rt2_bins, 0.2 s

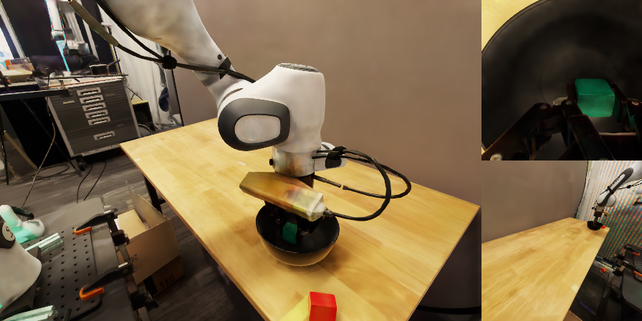R 553 -248 29, 0 0 -100, -34 94 1, 32. Camera 264 -534 417, 46 76 -45, 84 -54 -6

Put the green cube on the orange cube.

0 127 125 163 128 128 138 254
